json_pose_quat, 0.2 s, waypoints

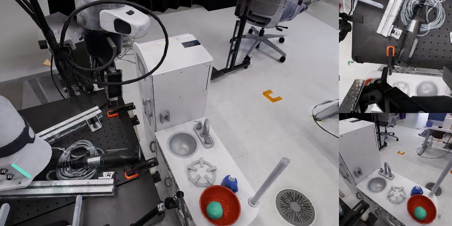R 276 -55 596, -17 -10 -98, -14 99 -8, 79. Camera 288 -472 965, 22 63 -74, 94 -33 0
{"arm": {"position": [0.276, -0.055, 0.596], "rotation": [0.088, 0.069, -0.993, 0.045], "gripper": 0.079}}

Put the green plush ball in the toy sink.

{"arm": {"position": [0.325, -0.075, 0.536], "rotation": [0.088, 0.050, -0.993, 0.055]}}
